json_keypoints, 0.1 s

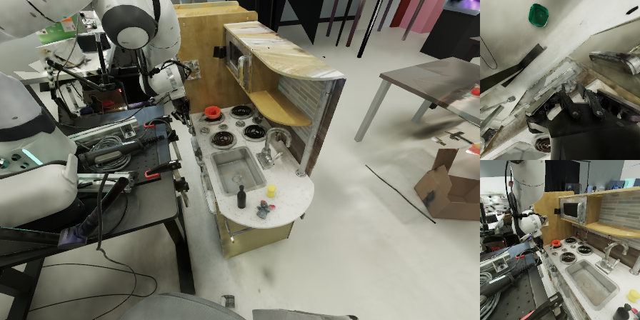R 407 392 9, 12 -2 -99, 59 81 6, 39. Camera 431 -603 662, 19 68 -71, 96 -27 0
{"arm": {"points": [392.8, 394.0, 128.1, 389.3, 368.3, 7.3, 424.1, 415.8, 10.5]}}

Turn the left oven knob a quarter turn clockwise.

{"arm": {"points": [387.5, 385.1, 134.9, 381.8, 354.6, 15.2, 416.6, 402.9, 16.0]}}
